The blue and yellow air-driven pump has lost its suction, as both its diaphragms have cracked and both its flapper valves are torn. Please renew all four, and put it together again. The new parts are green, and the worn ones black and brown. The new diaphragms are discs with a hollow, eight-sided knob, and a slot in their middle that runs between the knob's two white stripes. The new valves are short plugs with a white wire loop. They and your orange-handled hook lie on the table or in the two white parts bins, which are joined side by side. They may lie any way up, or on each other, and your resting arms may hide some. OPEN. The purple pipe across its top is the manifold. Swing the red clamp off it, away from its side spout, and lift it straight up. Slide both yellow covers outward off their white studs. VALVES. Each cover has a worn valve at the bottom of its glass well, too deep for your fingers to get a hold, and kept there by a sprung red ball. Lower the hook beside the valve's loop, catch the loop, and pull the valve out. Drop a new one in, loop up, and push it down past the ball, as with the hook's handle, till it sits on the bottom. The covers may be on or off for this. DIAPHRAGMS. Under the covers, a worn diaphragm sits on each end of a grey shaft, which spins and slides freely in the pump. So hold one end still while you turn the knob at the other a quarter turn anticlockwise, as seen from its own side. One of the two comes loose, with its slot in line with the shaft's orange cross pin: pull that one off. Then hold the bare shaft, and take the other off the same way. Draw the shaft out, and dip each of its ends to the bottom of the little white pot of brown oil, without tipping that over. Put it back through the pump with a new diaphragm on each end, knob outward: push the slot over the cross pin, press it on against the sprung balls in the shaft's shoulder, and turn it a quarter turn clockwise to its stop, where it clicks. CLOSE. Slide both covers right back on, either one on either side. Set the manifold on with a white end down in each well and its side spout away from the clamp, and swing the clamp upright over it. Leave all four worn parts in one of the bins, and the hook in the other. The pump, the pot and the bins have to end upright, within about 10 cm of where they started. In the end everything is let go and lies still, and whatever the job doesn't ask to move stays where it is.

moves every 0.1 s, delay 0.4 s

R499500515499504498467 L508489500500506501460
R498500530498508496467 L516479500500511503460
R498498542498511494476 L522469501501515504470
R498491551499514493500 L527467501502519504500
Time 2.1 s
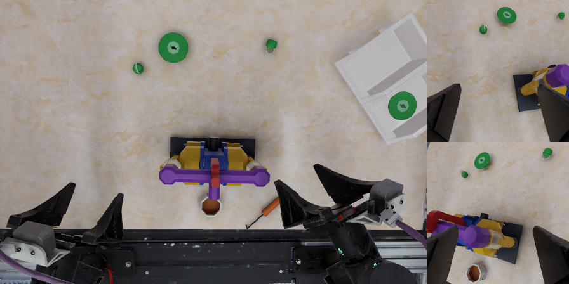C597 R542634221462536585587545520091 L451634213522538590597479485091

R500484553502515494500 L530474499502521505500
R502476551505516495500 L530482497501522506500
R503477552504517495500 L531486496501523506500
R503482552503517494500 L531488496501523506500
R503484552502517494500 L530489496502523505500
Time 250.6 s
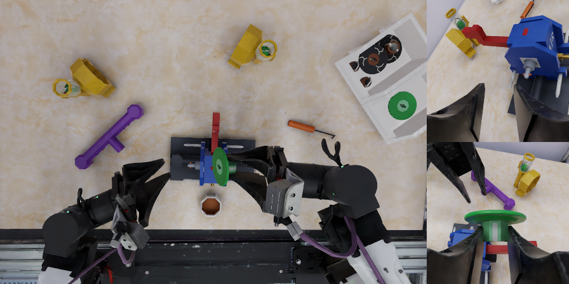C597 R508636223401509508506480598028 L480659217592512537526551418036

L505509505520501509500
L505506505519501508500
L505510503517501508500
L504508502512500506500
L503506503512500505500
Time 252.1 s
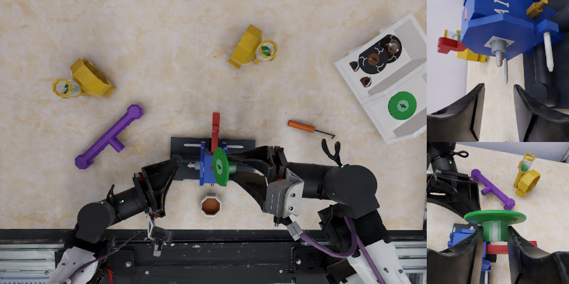C597 R508636223401509508506480598028 L483672217591520536498589455036

hold
hold
hold
hold
hold
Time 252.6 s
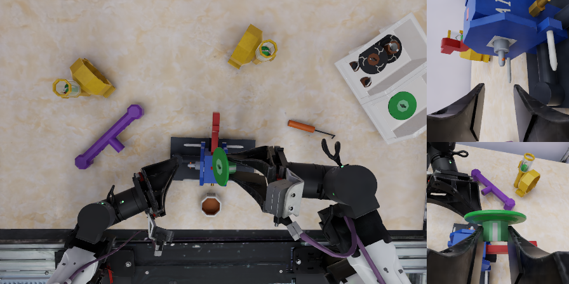C597 R508636223401509508506480598028 L484672217591520537497590457036

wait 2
L506501498505501498500
L511502496509501498500
L513502496511501498500
L511494498511499497500
L509484504512498496500
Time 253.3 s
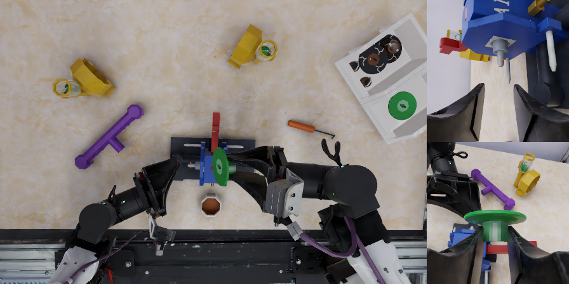C597 R508636223401509508506480598028 L484672217591520537497591458036

L508484504510498497500
L507489504506498498500
L507493503504498499500
L508495504503499499500
L506496505
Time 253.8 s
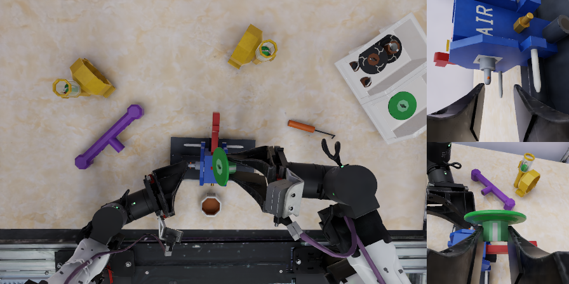C597 R508636223401509508506480598028 L489674215592516537498593464036

L504495506
L502493506502498499500
L502492506502499499500
L502492505
L502492505
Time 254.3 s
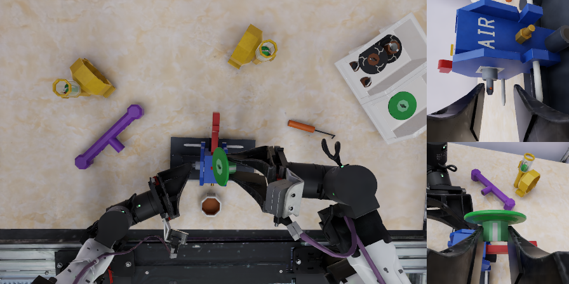C597 R508636223401509508506480598028 L491675215591516537498594465036

L501493504
L500497502
hold
L499502501
hold
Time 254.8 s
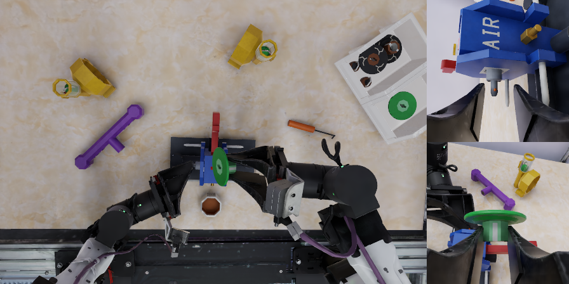C597 R508636223401509508506480598028 L492673216591514538499594467036

hold
hold
hold
L501500500501500500463
L501500500501500500463
